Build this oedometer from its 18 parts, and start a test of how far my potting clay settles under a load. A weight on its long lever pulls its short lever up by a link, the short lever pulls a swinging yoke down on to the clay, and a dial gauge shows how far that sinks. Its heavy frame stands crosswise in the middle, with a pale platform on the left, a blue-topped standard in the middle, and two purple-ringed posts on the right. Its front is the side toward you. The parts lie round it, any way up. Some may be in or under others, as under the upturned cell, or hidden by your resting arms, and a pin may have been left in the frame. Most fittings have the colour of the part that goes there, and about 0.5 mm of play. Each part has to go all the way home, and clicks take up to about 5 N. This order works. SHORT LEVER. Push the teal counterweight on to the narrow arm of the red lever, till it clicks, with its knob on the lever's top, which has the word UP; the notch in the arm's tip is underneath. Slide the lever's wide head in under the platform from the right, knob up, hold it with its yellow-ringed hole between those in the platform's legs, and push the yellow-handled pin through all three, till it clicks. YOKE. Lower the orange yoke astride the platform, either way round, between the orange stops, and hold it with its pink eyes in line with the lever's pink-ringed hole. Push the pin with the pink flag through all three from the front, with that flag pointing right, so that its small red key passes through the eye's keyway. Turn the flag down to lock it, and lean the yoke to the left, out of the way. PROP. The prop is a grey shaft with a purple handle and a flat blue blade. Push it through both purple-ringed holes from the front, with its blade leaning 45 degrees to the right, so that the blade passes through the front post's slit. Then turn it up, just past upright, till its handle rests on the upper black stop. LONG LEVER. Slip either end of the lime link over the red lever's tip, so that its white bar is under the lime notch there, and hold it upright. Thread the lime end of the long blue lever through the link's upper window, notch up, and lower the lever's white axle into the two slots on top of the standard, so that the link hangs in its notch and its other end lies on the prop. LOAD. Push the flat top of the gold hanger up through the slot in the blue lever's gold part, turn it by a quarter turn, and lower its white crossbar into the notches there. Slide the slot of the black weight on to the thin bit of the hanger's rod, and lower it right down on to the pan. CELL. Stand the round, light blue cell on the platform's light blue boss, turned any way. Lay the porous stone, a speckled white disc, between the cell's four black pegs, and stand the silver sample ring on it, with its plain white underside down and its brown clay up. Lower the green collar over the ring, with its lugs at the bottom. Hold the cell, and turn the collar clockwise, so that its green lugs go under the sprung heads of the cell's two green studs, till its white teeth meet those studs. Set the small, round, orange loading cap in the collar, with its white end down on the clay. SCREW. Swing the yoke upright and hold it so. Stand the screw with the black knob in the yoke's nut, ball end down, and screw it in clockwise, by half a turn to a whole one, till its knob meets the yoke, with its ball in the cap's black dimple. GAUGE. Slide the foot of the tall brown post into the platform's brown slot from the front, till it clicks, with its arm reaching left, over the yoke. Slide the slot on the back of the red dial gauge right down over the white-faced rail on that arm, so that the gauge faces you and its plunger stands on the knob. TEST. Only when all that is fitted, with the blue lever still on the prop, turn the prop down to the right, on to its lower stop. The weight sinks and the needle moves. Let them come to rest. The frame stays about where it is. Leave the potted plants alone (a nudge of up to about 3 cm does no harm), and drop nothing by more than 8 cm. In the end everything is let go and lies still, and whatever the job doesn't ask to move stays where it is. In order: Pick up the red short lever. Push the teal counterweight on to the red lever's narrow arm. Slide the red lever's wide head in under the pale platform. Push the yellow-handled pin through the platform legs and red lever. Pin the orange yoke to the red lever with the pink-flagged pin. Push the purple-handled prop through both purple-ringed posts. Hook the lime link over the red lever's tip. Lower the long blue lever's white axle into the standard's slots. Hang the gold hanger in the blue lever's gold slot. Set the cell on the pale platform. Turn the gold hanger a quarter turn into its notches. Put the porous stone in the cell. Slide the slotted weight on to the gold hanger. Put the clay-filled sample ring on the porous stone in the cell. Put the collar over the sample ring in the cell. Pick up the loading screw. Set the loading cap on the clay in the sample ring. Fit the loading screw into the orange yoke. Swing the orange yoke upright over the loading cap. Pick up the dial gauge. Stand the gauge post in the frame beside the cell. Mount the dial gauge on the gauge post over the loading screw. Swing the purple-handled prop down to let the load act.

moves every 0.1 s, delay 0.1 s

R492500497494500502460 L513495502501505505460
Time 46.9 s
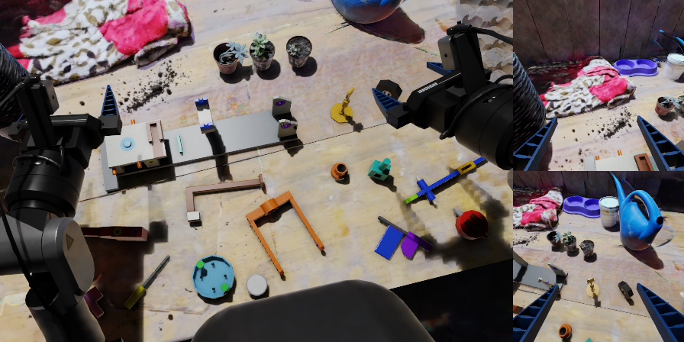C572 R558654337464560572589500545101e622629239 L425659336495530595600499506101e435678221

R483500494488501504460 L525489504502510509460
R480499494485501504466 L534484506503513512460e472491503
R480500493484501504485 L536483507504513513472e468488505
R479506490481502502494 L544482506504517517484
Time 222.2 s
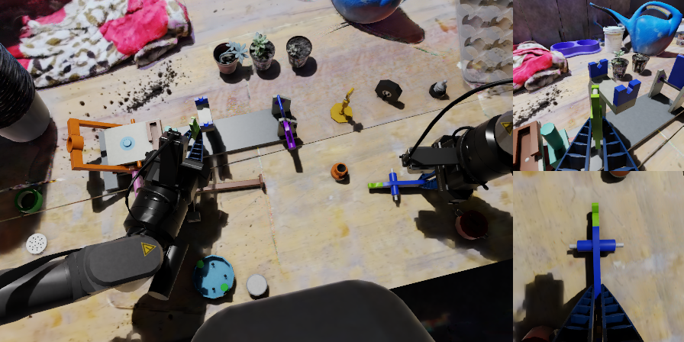C572 R582707308476597500499500600008e616602257 L470693332526526593596500473012e400638243

R495503500500503500493
R495503500500503500493
R496503500
R498503500
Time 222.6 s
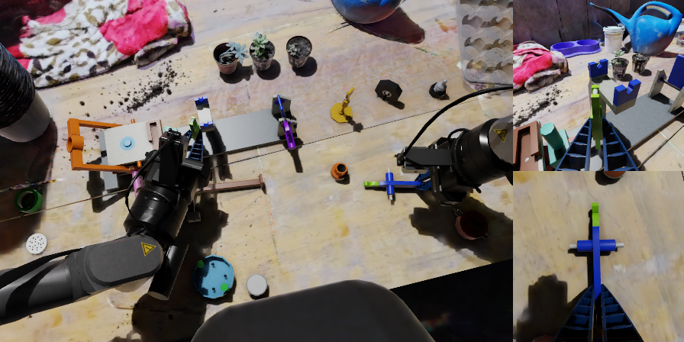C572 R580709307476597501504500600008e616602257 L470693332526526593596500473012e400638243

R499502500
hold
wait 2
R500501500500500501519
R500501500500500500519
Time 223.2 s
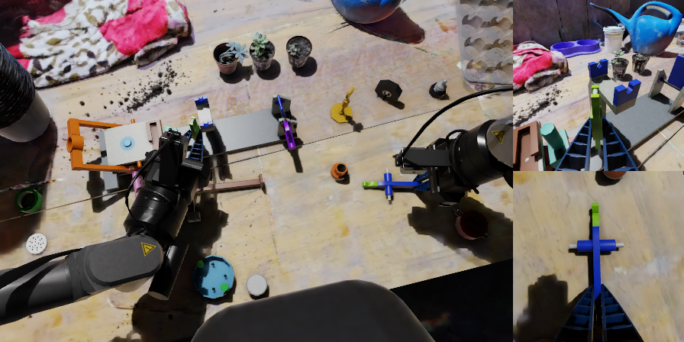C572 R580709307475597501504500600009e616602258 L470693332526526593596500473012e400638243

R500500500500500500515
hold
hold
hold
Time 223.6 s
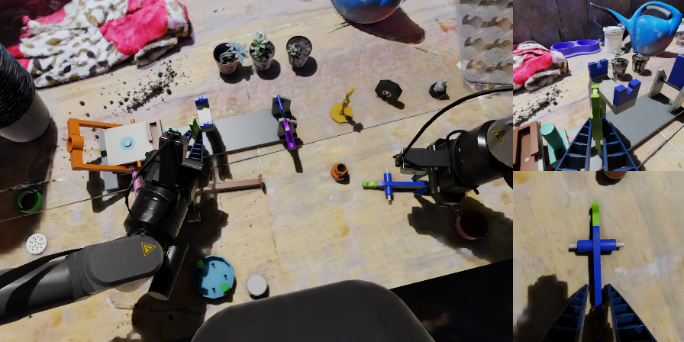C572 R580710307475597501504500600025e616602258 L470693332526526593596500473012e400638243

hold
R500499500501500507500
R500499500501500515500
R506501501501502517500
R506501501501502516500
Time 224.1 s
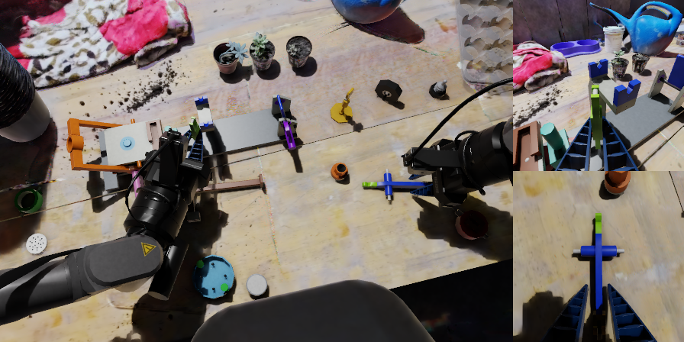C572 R578709307461592501502499600025e617603256 L470693332526526593596500473012e400638243

R506502499500502516500
R504502499500501517500
R504502499500501517500
R504502499500501517500
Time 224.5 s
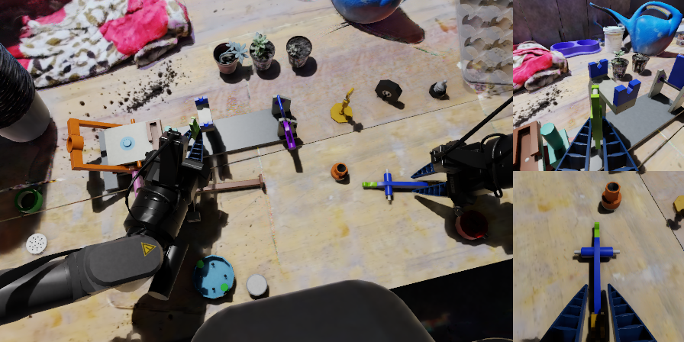C572 R578708308439579502502499600025e618608256 L470693332526526593596500473012e400638243

R504503499499501509500
R503504499
hold
hold
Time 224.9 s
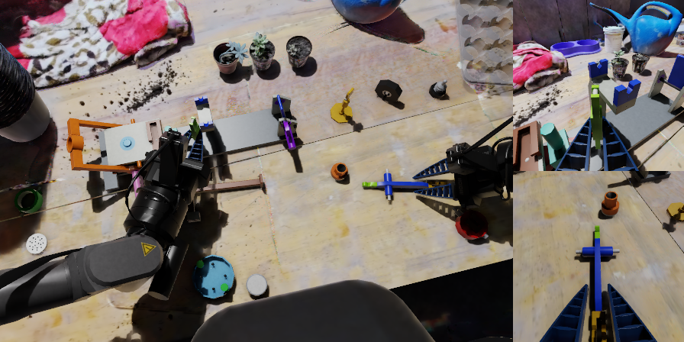C572 R579709307430572502503500600025e617614258 L470693332526526593596500473012e400638243

hold
R498502501
R496504501
R497503501
R499501500500501500475
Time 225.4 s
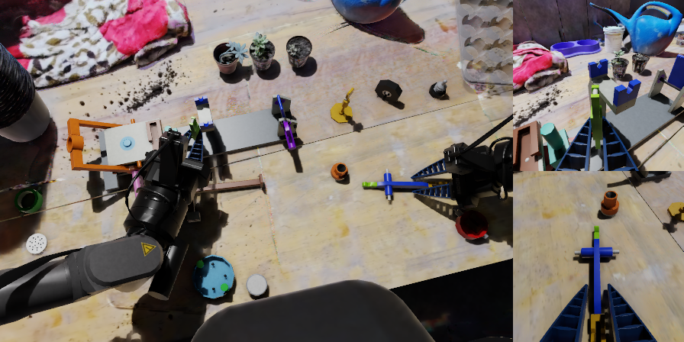C572 R579709308430572502503500600025e617614258 L470693332526526593596500473012e400638243

R500501500501501500475
R501500500500500500487
R501500500500500500493
R501500500500500500493
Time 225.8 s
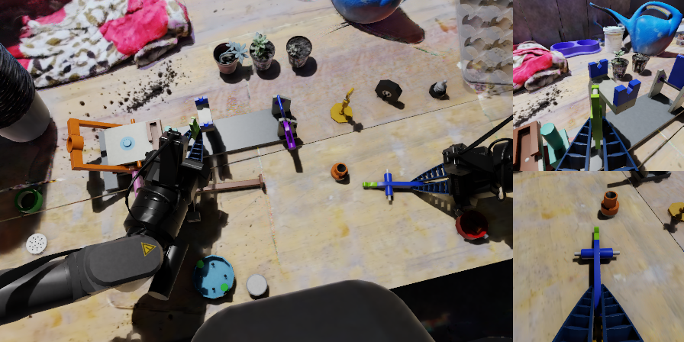C572 R578710308430571503504500600008e617614258 L470693332526526593596500473012e400638243

R500500500500500500493
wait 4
R499487500
R499473501
R490461505499500501493
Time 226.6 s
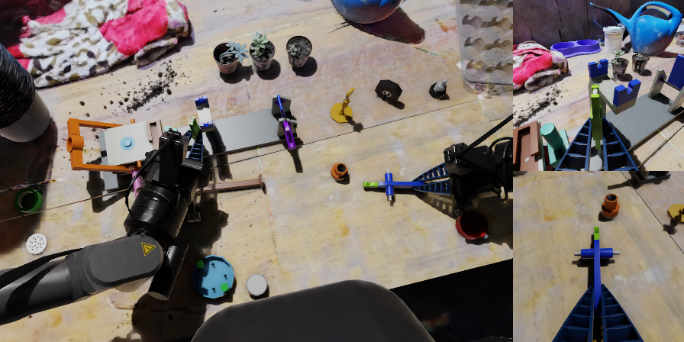C572 R578707307430572502504501600008e617612257 L470693332526526593596500473012e400638243

R480457507497499501493
R471455509496497501493
R469455510496497501493
R465457512496497501493
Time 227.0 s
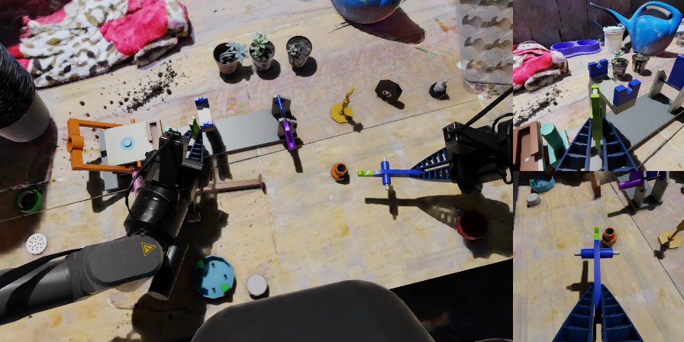C572 R570691309430571496503508600008e617605256 L470693332526526593596500473012e400638243

R464459512496497500493
R460461512496496499493
R459462512496496498493
R457463512496496497493
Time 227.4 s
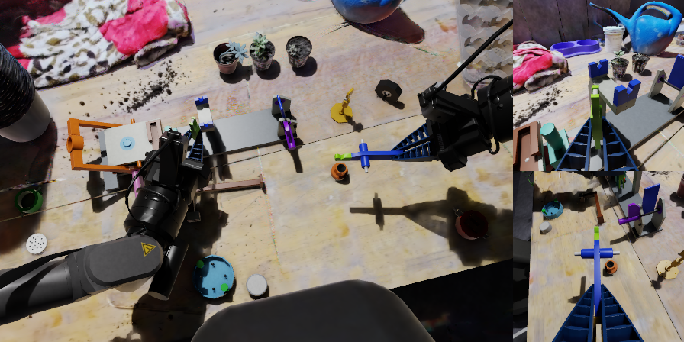C572 R557676312432572488501517599008e614602261 L470693332526526593596500473012e400638243

R456465512496496496493
R455467513497496495493e478503529
R454469514498497494493e473502531
R452474515500498492493
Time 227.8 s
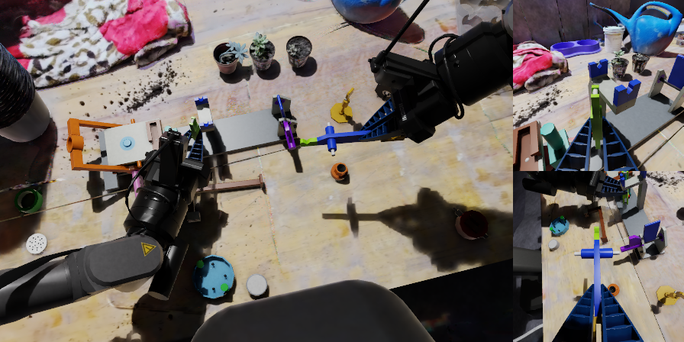C572 R540663316439577480499525597008e606602271 L470693332526526593596500473012e400638243

R451478516501498490493
R449484516503499488493
R449490517505500487493
R451497515507502488493
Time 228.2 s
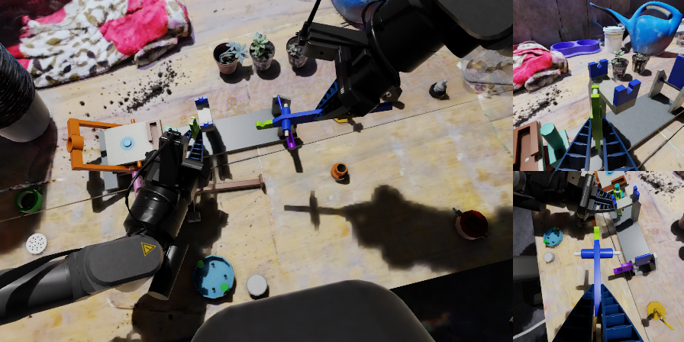C572 R521657322452586481503523597008e591600282 L470693332526526593596500473012e400638243

R454503515508503488493
R461509513509503490493
R465511511509504492493e466486507
R475515507507503494493e476489503
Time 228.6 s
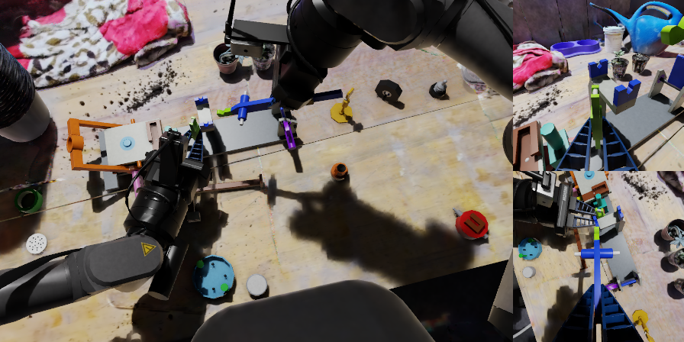C572 R504659328466594494512511599008e575596289 L470693332526526593596500473012e400638243

R482516505506502495493
R485517504505502496493
R484517503505502496493
R490510501503501498493
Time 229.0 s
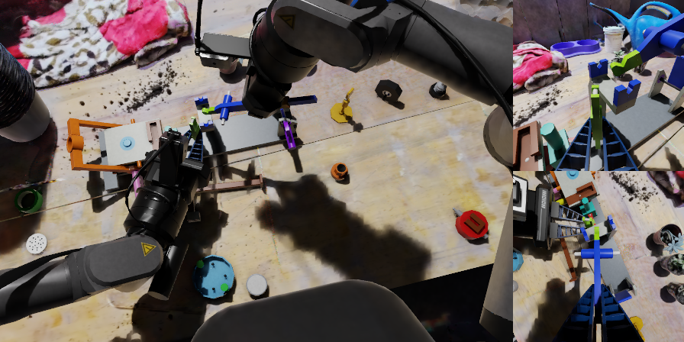C572 R496666331472596504517501598008e568594290 L470693332526526593596500473012e400638243

R496503499
hold
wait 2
L499501503
L498501506
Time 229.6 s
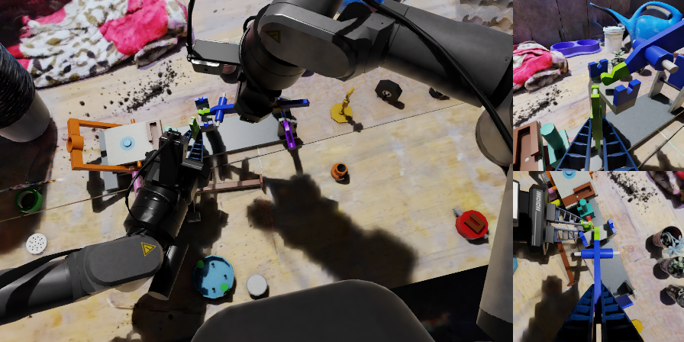C572 R495667331473596505517499598008e565594290 L470693332526526593596500473012e400638243

L499500506
L500499505
L500500505
L498499504501493500490
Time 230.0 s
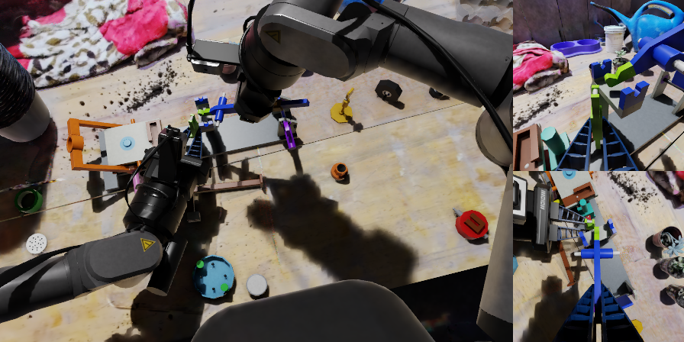C572 R495667331473596506517499598008e565594290 L469693334526526593596500473012e401639243

L498499503501486500490
L501500501500484500490
L500500500500484500490
L500499500500483499490
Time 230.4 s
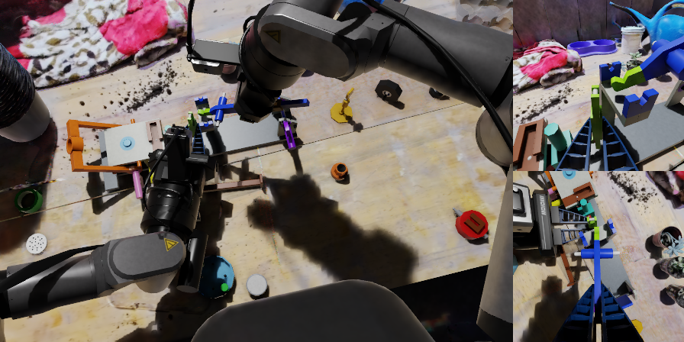C572 R495667331473596506517499598008e566594290 L468693335508525596600501492012e407644246

L499500500500483499490
L500501501500484500490e529523504
L499501501499484500490e532523502
L499501500499490499490
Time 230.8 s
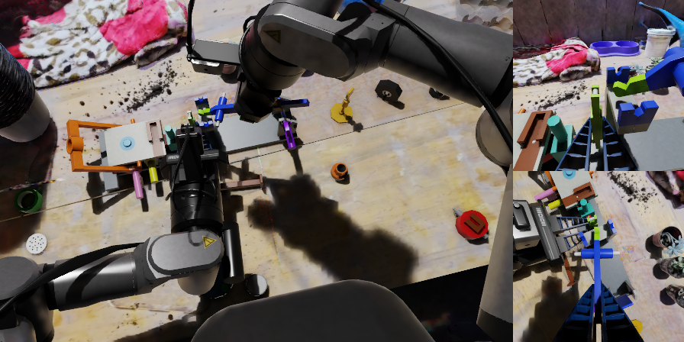C572 R495667331473596506517499598008e566594290 L468693335485525596599501516012e418652249

L500501500500497499490
L499502500
hold
L498501499
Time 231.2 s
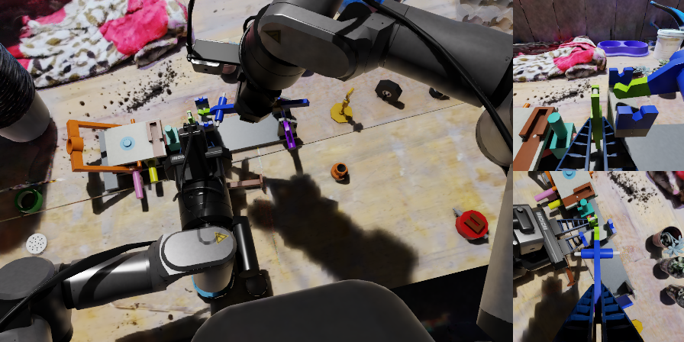C572 R495667331473596506517499598008e566594290 L468693335480526594598500521012e421654249

L496500498
L494500497
L493501497
L494500498
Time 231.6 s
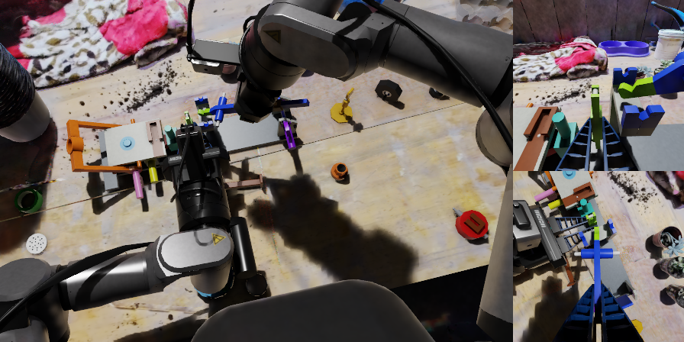C572 R495667331473596506517499598008e566594290 L466693335479525595598500521012e420654249

L495497498
L497495499
L498494500
L499495500
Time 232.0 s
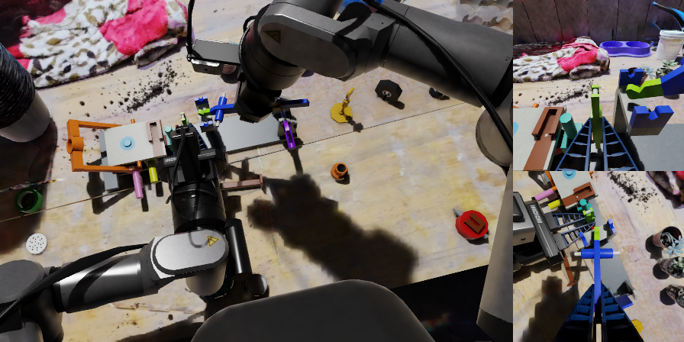C572 R495667331473596506517499598008e566594290 L465692334480526594598500521012e419654248

L499497500
hold
hold
R495502499
R490504497500501499493
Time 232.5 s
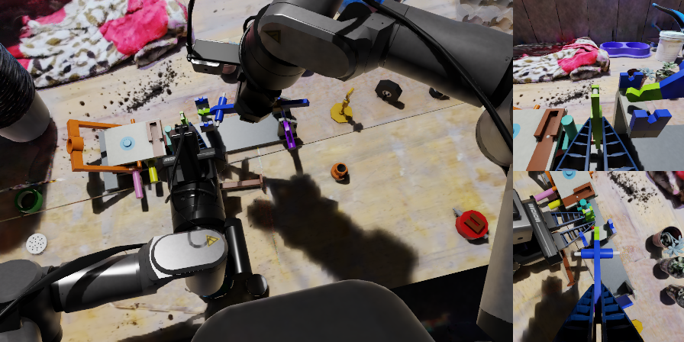C572 R494667330473596506518499598008e565594290 L465691334480526594598500521012e418653248

R486505496500502498493
R486504496500502498493
R490502497
R493501499
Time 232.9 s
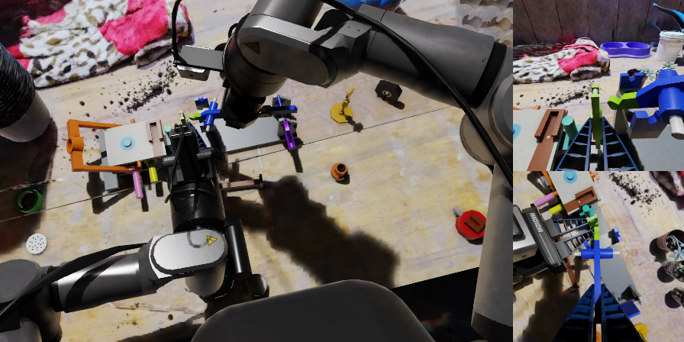C572 R490669329475597506520499598008e561594290 L465691334479526594598500521012e418653249

R497500499
R499500497
R500500500500496500493
R500500503500493500493
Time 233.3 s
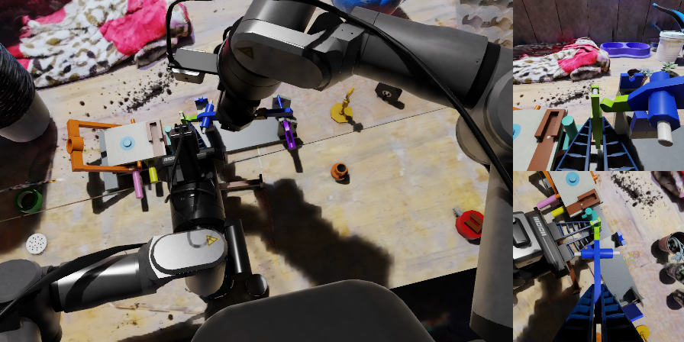C572 R489669328475597506519499598008e560594291 L464691334479526594598500521012e418653249

R499501508499489500493
R498501510499486500493
R498501511499487500493
R498501509499489500493
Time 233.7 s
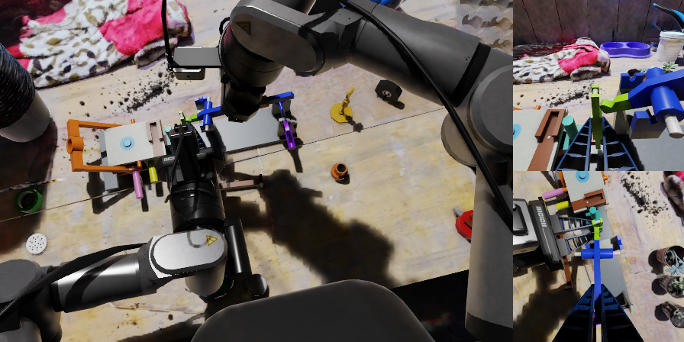C572 R489669332475597501501499600008e557596291 L464691334479526594598500521012e418653249

R498501507499491500493
R498501504500495500493
R499501503500496501493e493497499
R499501505500493501493e489498499
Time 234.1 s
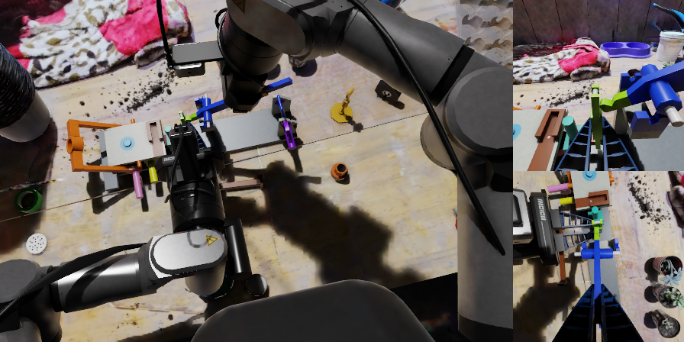C572 R488669334475597498489499599008e552598291 L464691334479526594598500521012e418653249

R499499507500493500493
R499500506500493499493
R499500503500496500493
R498501500
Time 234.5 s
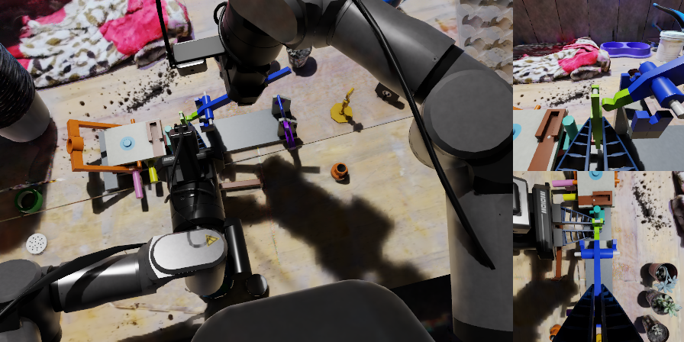C572 R488669337475597496479499598008e548599291 L464691334479526594598500521012e418653249

hold
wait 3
R497500502501497501493
R495500503503494502493
R494500503504493502493
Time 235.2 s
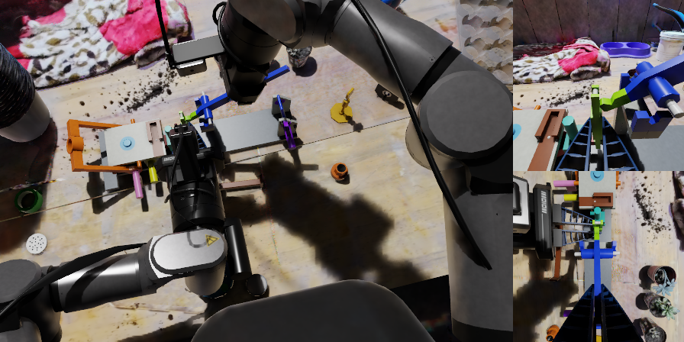C572 R488669337474597496476497597008e548599291 L464691334479526594598500521012e418653249

R493499502504493503493
R498502501502496503493
R498503500500499504493
R499504499499500504493
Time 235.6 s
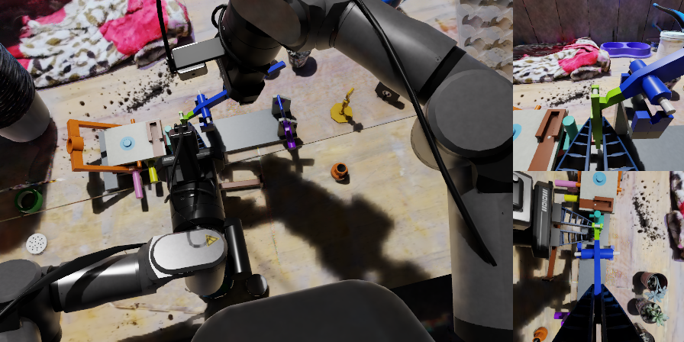C572 R487669338471596498469493595008e550599291 L464691334479526594598500521012e418653249

R499504499499501504493
R499503498499502503493e507495499
R498502497500504501493e506492499
R499500496501504500493
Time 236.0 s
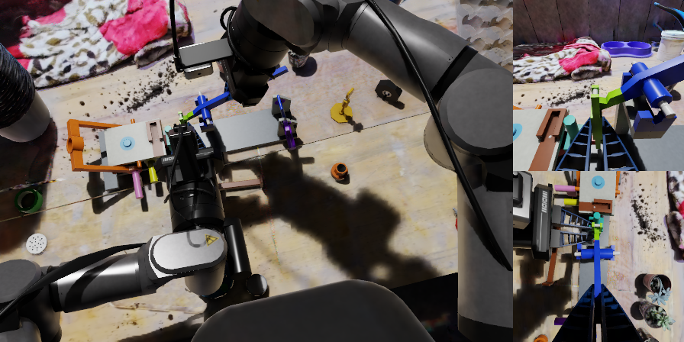C572 R487671338467594497473493596008e553599292 L464691334479526594598501522012e418653249

R499500496501503501493 L502499500
R499502497498503502493 L502499500
R499503498496502504493 L502499500
R499505499495502505493 L502499500
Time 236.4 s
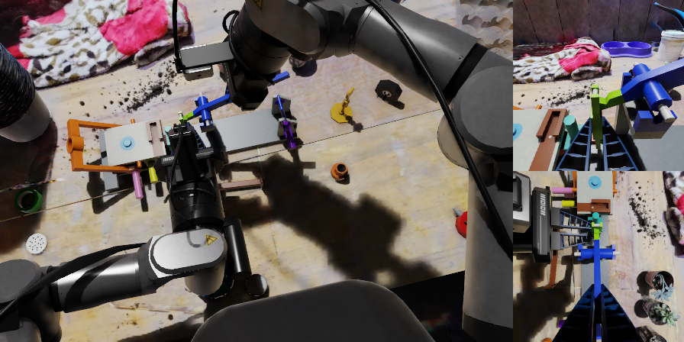C572 R487671337465594498478494597008e556599292 L464691334479526594598500521012e418653249

R500506500494502505493
R500506500495500507493
R501507501496500508493
R502506500497500505493
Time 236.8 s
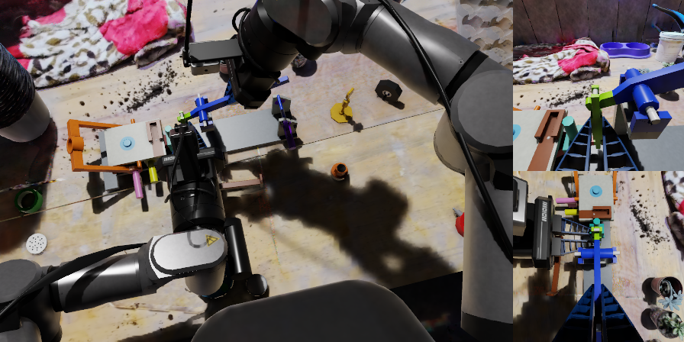C572 R487673337457590492479498598008e557603292 L465691334480525595598500521012e418653249

R502506501498500505493
R501505501499499507493
R501505500498500507493
R500505500498500507493
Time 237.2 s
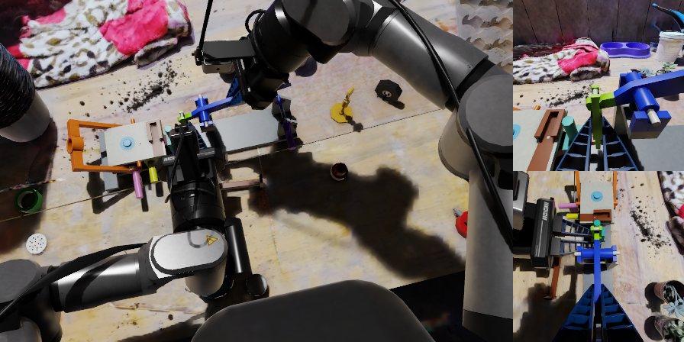C572 R487675337450586489478499598008e560607293 L465691334480525595598500521012e418653249

R500506501498499508493
R500505501499500506493
R500505500499500506493
R500505500498500509493
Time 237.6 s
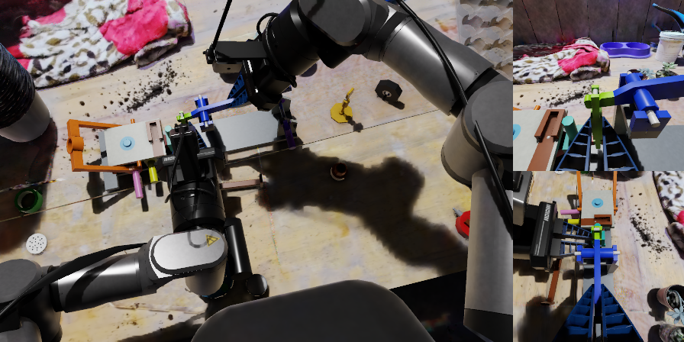C572 R487677337442580487477499597008e563611293 L465691334479526594598500521012e418653249

R500506500497500510493
R500506500497501510493
R500504500499501506493
R500502500
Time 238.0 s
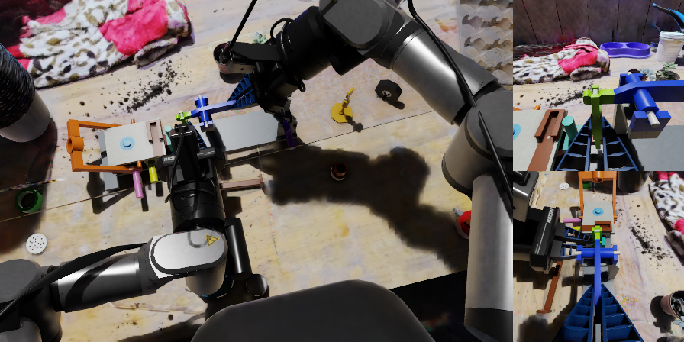C572 R487679337432572484477500597008e566616292 L465691334479525594598500521012e418653249

hold
hold
hold
R500501500500500500514 L500501500500500500514
R500501500500500500513 L500501500500500500511
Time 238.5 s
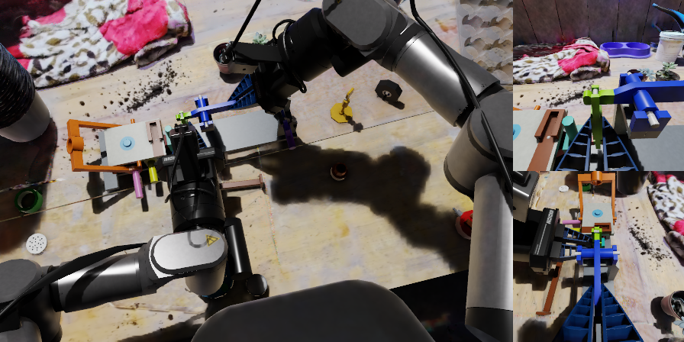C572 R487679337431571485478499597009e567617292 L465691334479526594598500521012e418653249

R500501500500500500511 L500500500500500500509
hold
hold
hold
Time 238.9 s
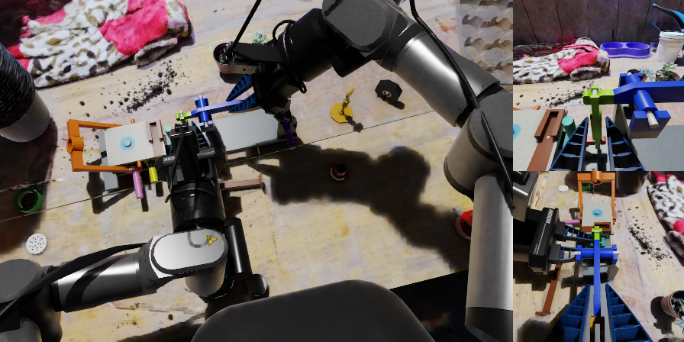C572 R487679337431571485478499597020e568616292 L465691334480526594598500521022e418653248

hold
R509491502 L502497489
R517482504 L504493478
R531480506502507504500 L506496469494504502500
R541485505503513507500 L506499465488507504500
R554496501502517509500 L505502463483510505500e480494490
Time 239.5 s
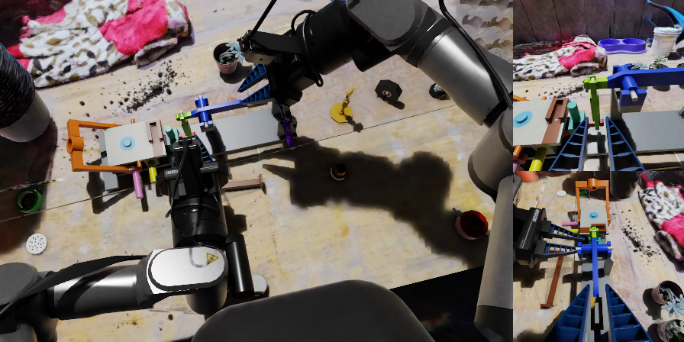C572 R495673339428568490484497599020e577614289 L467689325482531593598504518022e416653247

R555500500502520511500 L506502464480513505500e479490491
R558502499502522512512 L505503464478513505540
R559503498502522512512e554506451 L506501464478513505540
R559504498502521511507e544505451 L506499465479514506540
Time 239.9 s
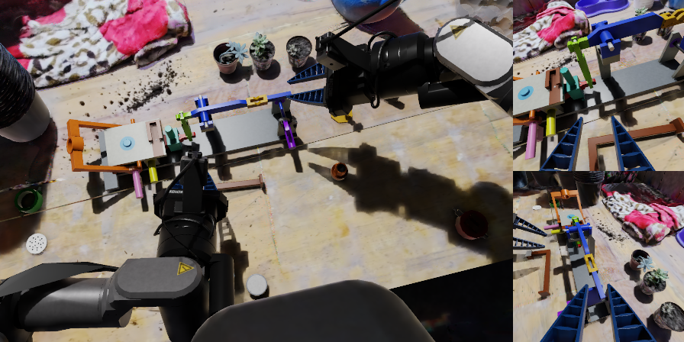C572 R517671341418555516514492599027e603614274 L470692308495558582599514496045e409648245

R559504498501522511500 L505499465479514506540
R557509499501522511500 L506499465479513506531
R555514498501522511500 L506499466480513506515
R545526497500519509500 L506499466480514506500
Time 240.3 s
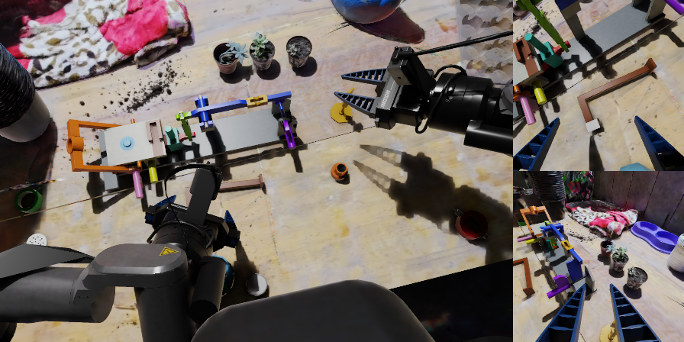C572 R539671343418538544544492589031e617616257 L473694292504581558594517471096e406639248

R535534496499516508500 L505500465479514506500
R522536497499512507500e502541476 L504500469481512506500e507477515
R516536498500510506500e498542480 L506500472482511505500e509476516
R509529500501507504500 L504500476485510505500
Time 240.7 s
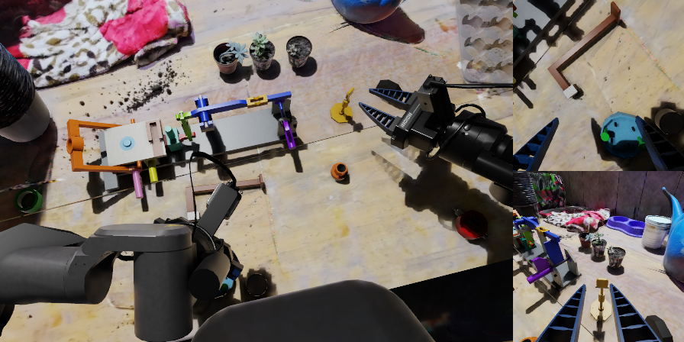C572 R551683343425529560562497579031e620627247 L475695277505595530585511449098e408633253

R503527499499504503500 L504501478486509504500
R500523500500503502500 L503501480488507504500
R499524499500503502500 L503500484490506503500e509484510
R499514499 L503500485491506503500e508481510
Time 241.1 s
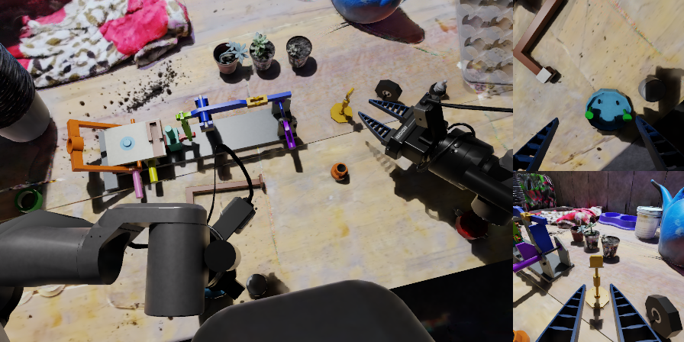C572 R553694343429526565567499574031e618637244 L477695268503599510578504438098e412629257

R499505499 L500501487492506504500
L501500492495504502500
L500500498
hold
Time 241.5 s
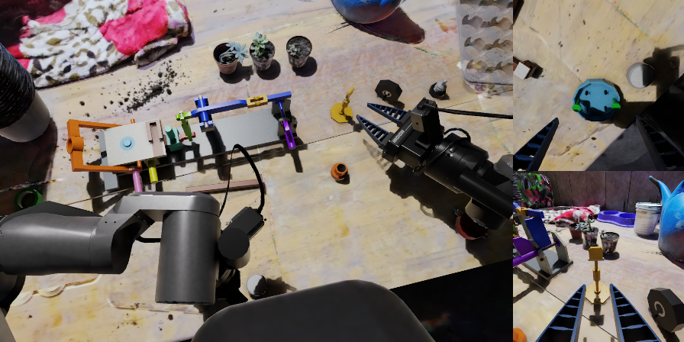C572 R553696343429526566568500573031e617640243 L478696263500600501574501432098e415625260

hold
hold
R493502506500499500500 L499511500
R487504511 L498520500
R486503512500498500500 L498522497
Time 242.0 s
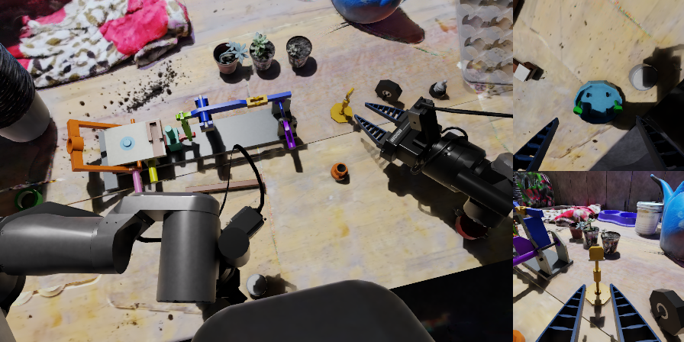C572 R551697344429526565567500574031e616641245 L478698264500600501574501432098e415626260

R490503510 L499518498
R493502508 L500515499e500501500
R493502506 L501512499e501499501
R495502505 L499509500
